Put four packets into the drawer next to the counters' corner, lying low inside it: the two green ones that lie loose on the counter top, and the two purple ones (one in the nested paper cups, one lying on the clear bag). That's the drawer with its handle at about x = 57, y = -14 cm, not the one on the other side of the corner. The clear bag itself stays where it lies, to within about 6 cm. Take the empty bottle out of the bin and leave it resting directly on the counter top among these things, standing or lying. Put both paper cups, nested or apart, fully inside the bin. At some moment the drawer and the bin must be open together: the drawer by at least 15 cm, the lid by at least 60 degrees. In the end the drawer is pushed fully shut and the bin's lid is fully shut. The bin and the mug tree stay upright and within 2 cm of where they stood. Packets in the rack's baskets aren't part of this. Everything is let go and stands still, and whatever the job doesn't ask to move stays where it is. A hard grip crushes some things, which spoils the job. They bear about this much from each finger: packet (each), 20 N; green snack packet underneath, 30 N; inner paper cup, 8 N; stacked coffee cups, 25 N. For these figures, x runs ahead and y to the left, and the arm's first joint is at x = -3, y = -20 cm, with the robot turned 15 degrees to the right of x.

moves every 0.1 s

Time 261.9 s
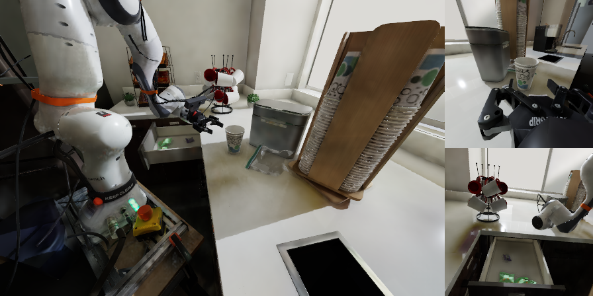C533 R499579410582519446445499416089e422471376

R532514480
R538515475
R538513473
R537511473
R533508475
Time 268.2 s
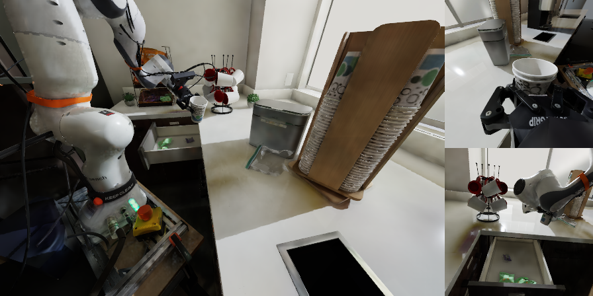C533 R469564438567552446435506425076e414468372

R439520556515513514490
R440525556517514515490
R441531556518514516490
R441536557519514516490
R441540557520514516490
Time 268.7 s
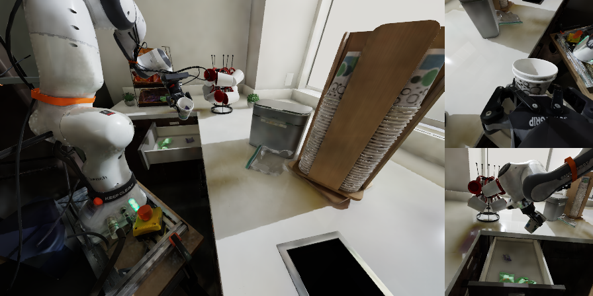C533 R445573458545576453423506436076e414472381

R441541556520515516490
R443544554520515517490
R444547553520515518490
R453558545522513518490
R461568538523511518490
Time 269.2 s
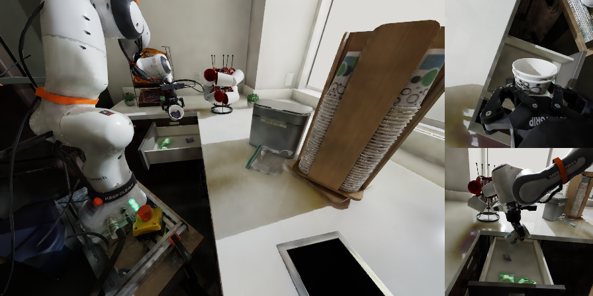C533 R423589479518595473414502449076e416477387

R475579522523508516490
R485586508523506515490
R492587497522504513490
R494585492521503513490
R494570489521501513490
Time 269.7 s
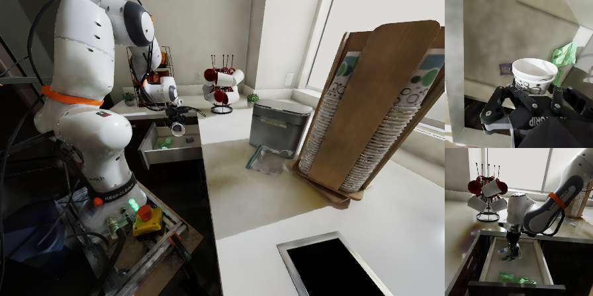C533 R420620485500600504411502454076e422481391

R494556489521500513490
R495535488521500513490
R496519488522500513490
R496505489520499512490
R496497490519499511490
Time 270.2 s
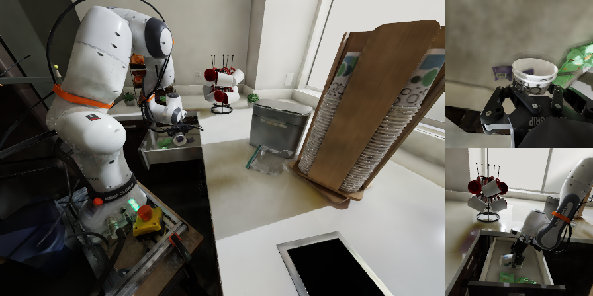C533 R421632483486594531411501455076e436488393

R495492491517499511490
R493490492517499510490
R492489492517498510490
R491489492517498510490
R490491494513498508490
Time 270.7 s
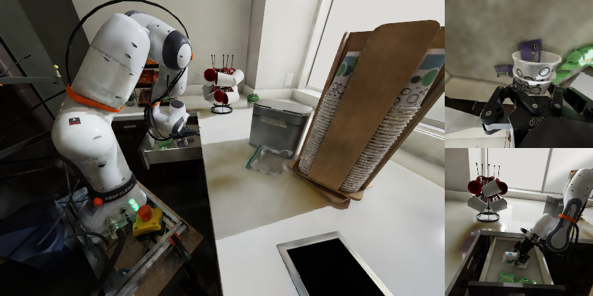C533 R422630481477584549410501456076e451493388

R489493496508499506490
R488494499505498504490
R486493501503498503490
R487495502496498499490
R489499502490498496490
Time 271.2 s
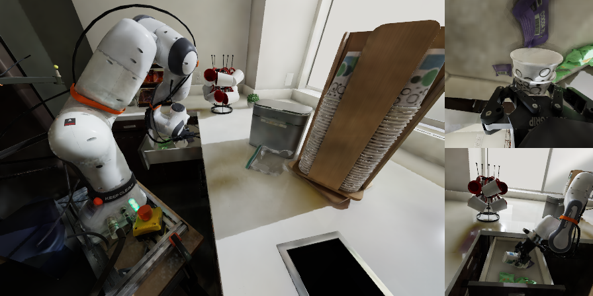C533 R421630481475582551411500455076e454495387

R491504502483499492490
R495506502478499489490
R496505501475500488490
R498503499474501487490
R498494506476503487490
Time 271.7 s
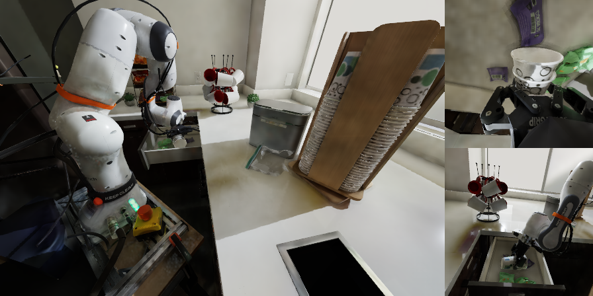C533 R418634482484595528412500452076e436488393

R497485512477503488490
R493481520482503491490
R491480525486503493490
R491484525489503494490
R493488524490503494490
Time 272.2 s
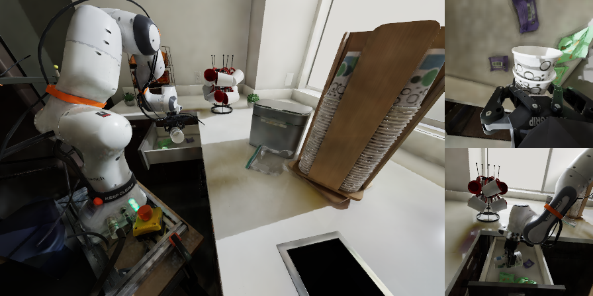C533 R413627490494599510412499453076e422486396

R496495516493502495490
R499502509495502497490
R503506503496502498490
R505507499496502498490
R504506498497502498490
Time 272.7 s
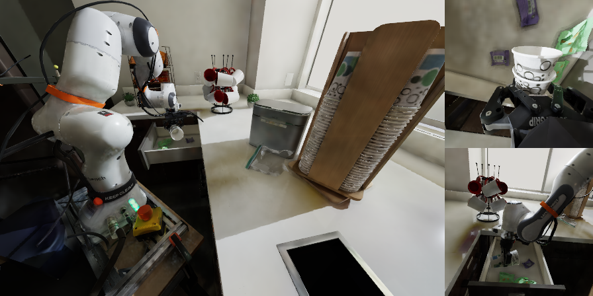C533 R412626494496600507412500453076e420488398

R503504498497502498490
R501503499498502498490
hold
hold
hold
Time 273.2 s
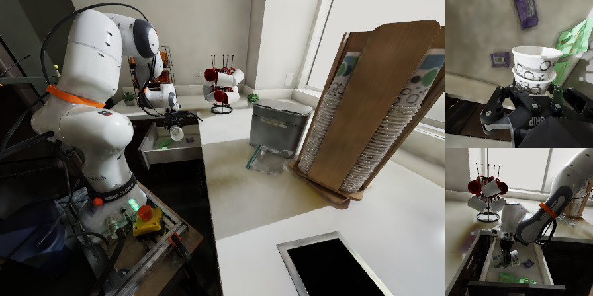C533 R413627494498600505411500455076e419488399

hold
hold
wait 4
R500483499496499499490
R500466498492499497490
R501441497487500494490
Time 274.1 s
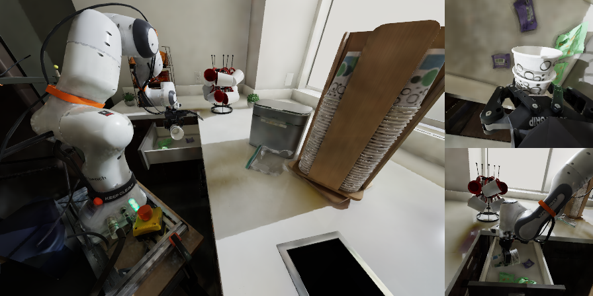C533 R413623493500600499411499454076e418488398

R501420496484500491490
R506410491481500489490
R512408486479500488490
R529426474479498487490
R543444464480495487490
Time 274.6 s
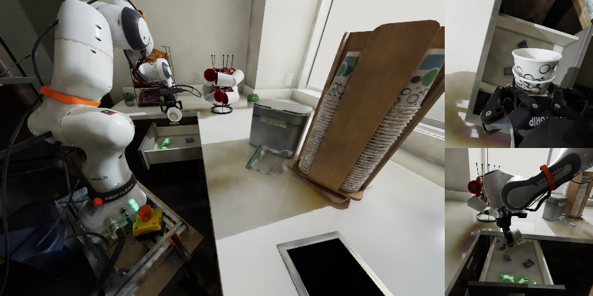C533 R419592487516595473411502454076e414483394

R555466455482493488490
R561478450483492489490
R563483446483491490490
R562483442484490491490
R561483440484490491490
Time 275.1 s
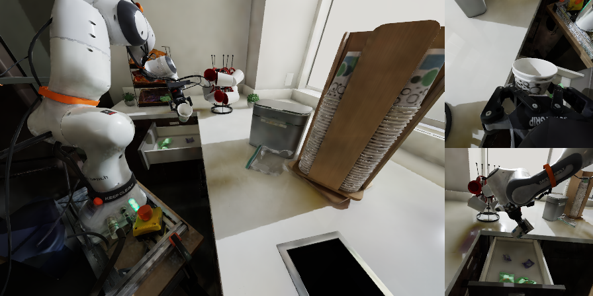C533 R444583471536582455416508447076e415480391

R560481438484490492490
R560481437484490492490
R559481436484490492490
R559482436483490492490
R558483436483490493490
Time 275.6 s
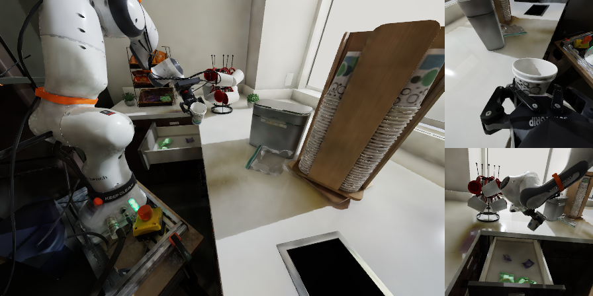C533 R470576451553563444422510438076e418476385

R558484436483490493490
R558484436483490493490
R558484436483490493490
R557484437483490493490
R556488437483490493490
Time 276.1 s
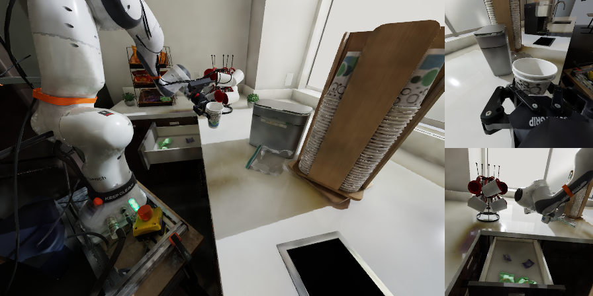C533 R496568430568539438430509429076e421473380

R556492438483490493490
R546516446484491495490
R536539456486492497490
R521550471491494500490
R511552483494495501490
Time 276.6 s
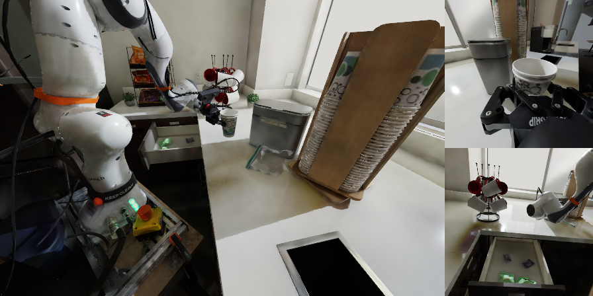C533 R513572414577519439437503422076e424474380

R503546492497497502490
R500539496499498503490
R499529498500499504490
R499520499501499504490
R500514500501500505490
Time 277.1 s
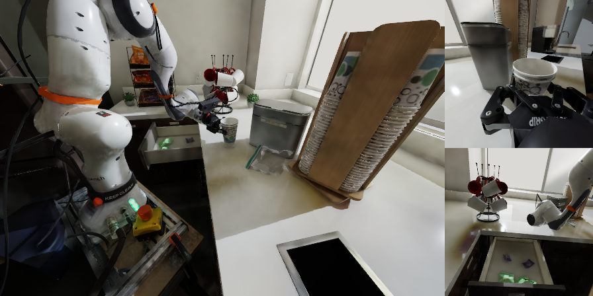C533 R514581412578515439439501421076e426478386

R499512500502500505490
R499512499501500505514
R499513498501500505514
R498511497501500505513
R498509496500500504505
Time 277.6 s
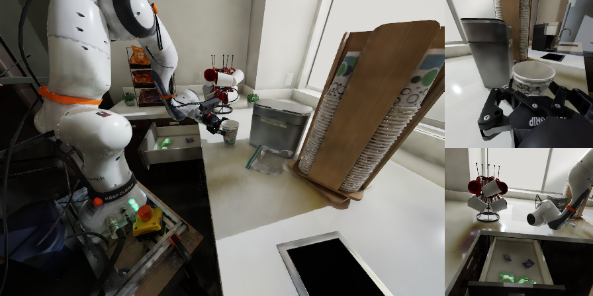C533 R514583413578518440439502421089e427478386

R497506496500500503500
R496503497
R496501498
R497499499
R498498499
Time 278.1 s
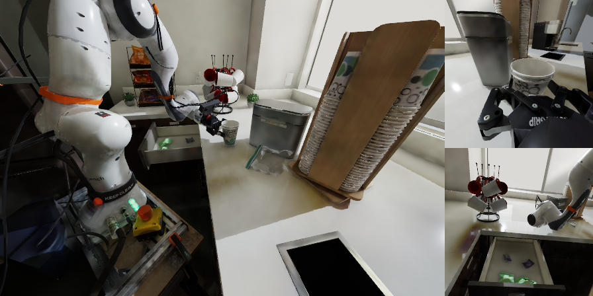C533 R514584412578519440439500421089e427478385

R499498499
R499497499
R499497499
R499497499
R500498499
R500499499
R500499499
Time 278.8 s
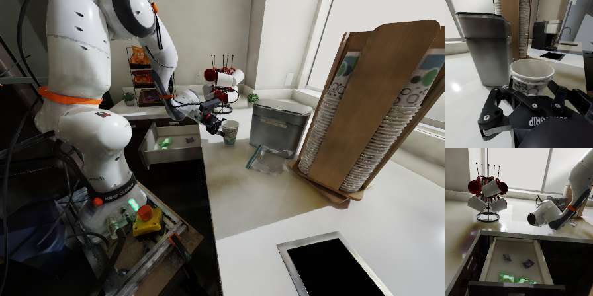C533 R514584412578520440439500421089e427478385

R500500500
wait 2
R488499510
R475497520
R462493531
R455487538
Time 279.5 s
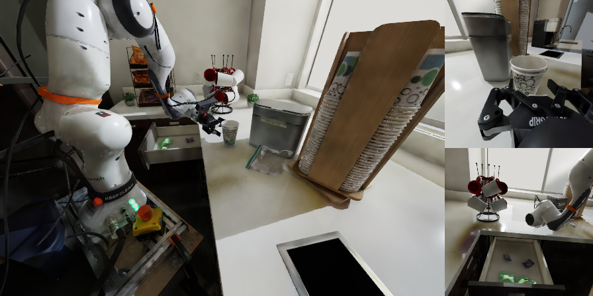C533 R506584417578522441439500420089e425477384

R461466534507501496500
R471447527516501494500
R486428515526502492500
R496416504533502491500
R508423488537502490460
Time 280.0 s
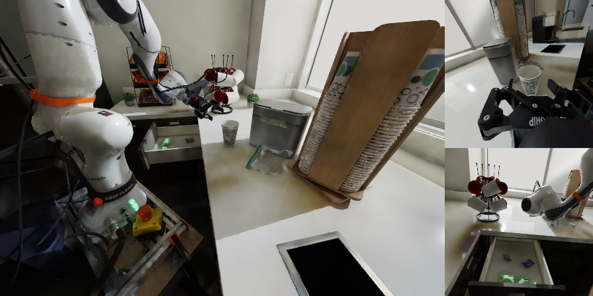C533 R498563427579530447440523423088e419469373

R517439477539500490460
R534464464541499490460
R547482456541499490460
R556495449541499490460
R559502447540499490460
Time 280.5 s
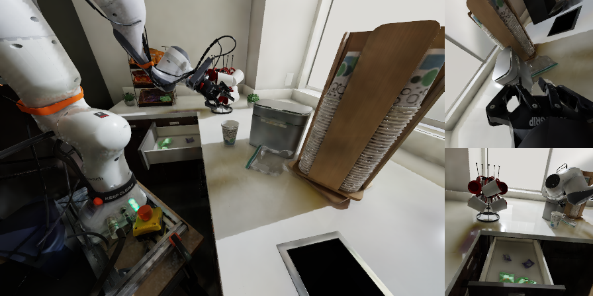C533 R514549415583543465445563446045e415461344

R559504448540498490460
R557504450541498490462
R558505455540498491471
R560506459539499492480
R558510471532499494489
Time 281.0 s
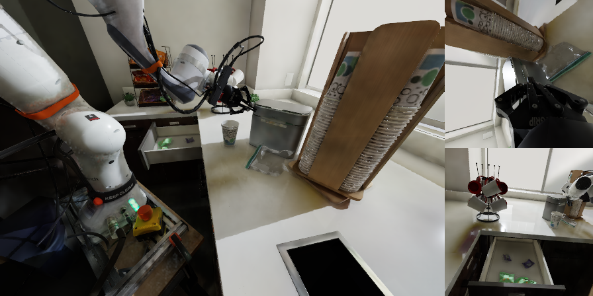C533 R538549396589544490455588484003e413461329

R557514483526500495500
R550514502516500497500
R545514517508500498500
R541514527503500499500
R539513530
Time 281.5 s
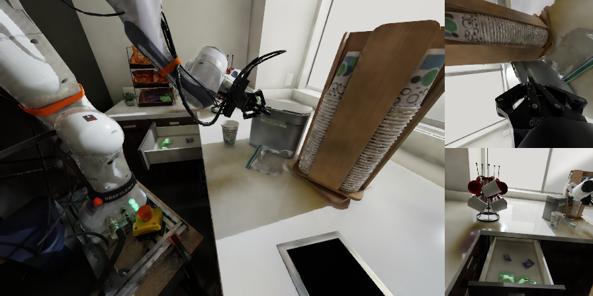C533 R551551394590543497457590501002e419461333

R531511524
R523509518
R516508512
R512506508
R510494507
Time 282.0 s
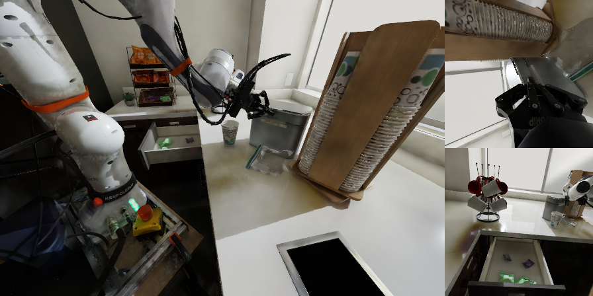C533 R555553398590543498457590500002e423462340

R509483506
R508473505
R506467504
R510459510
R514454517
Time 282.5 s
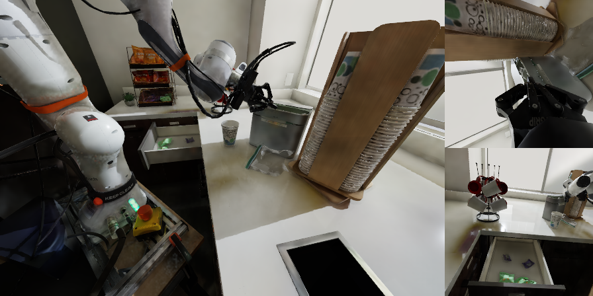C533 R557544399590543497457590502002e422461338

R520453527505504500498
R524455535510510502498
R526461539516518504498
R528468540519523505498
R531476536521527506498
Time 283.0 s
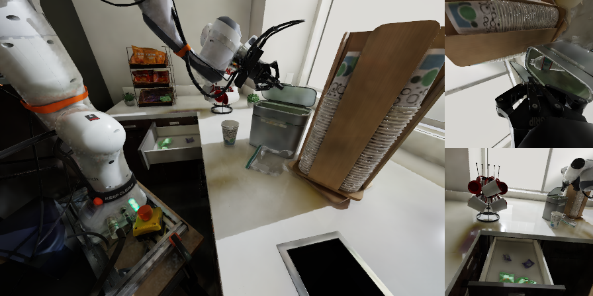C533 R563528409586550491455584530002e423462342

R533481532522528507498
R534486530522529507498
R534491530522530507498
R531498532522529506498
R529503534521529506498
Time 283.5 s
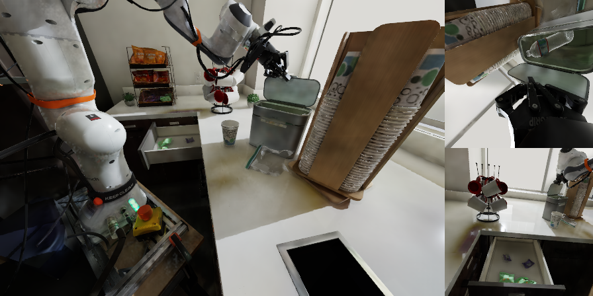C533 R572522418574564482464562570002e430465355

R523506527514521503498
R517506518506513502498
R511507510501508500498
R507506504499505501498
R504506502499504501498
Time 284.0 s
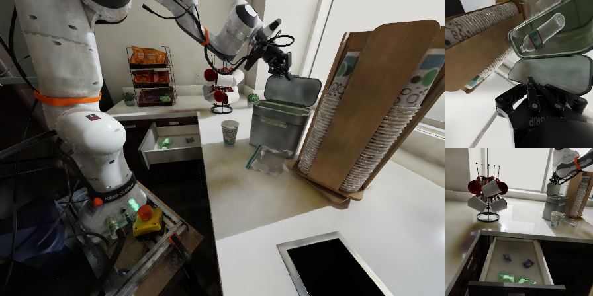C533 R576522423571567480472554579002e435469364

R503506501498503501498
R502505502498503501498
R502505502
R501503502
hold
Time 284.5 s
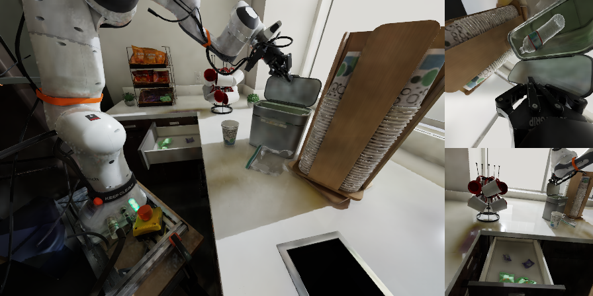C533 R577523424570568476474555579002e437470366

hold
hold
R499499499
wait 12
R495502488508507502533
R492505477516516504533
